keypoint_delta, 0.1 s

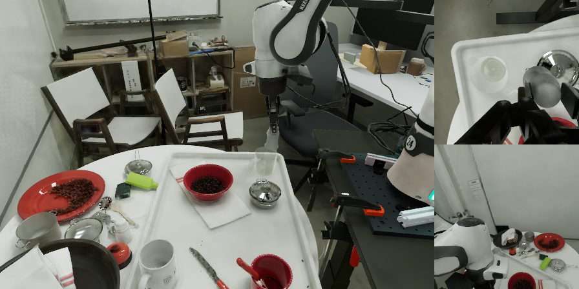R 173 398 747, 13 99 -4, -15 -2 -99, 33. Camera 638, 0 52 85, 100 0 0

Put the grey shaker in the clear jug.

R501508542496499472506501537
